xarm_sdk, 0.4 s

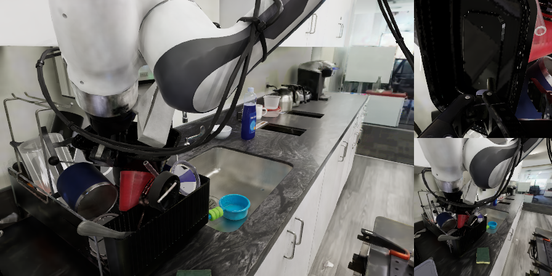R 645 279 257, 52 -35 -78, -35 74 -57, 44. Camera 211 556 455, 56 -76 -34, -80 -59 0
arm.set_servo_cartesian([644.9, 279.1, 257.1, -143.5, 15.1, -143.4])
arm.set_gripper_position(420)

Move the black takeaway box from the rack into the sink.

arm.set_servo_cartesian([655.1, 279.9, 240.4, -144.7, 16.7, -144.1])
arm.set_gripper_position(428)
